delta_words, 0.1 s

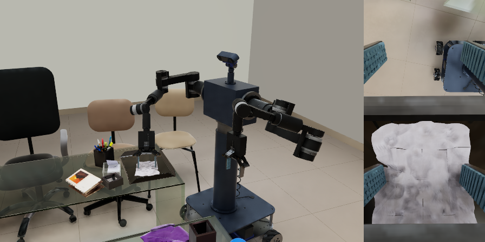R -191 845 1562, 4 82 -58, -100 -1 -8, 84. L 254 768 1370, 0 100 1, -54 0 84, 84. Base. Camera 860, 0 34 94, 100 0 0

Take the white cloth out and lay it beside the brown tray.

R left 2 up 7 away 1 tipnear 1 close 23 L right 0 tipaway 0
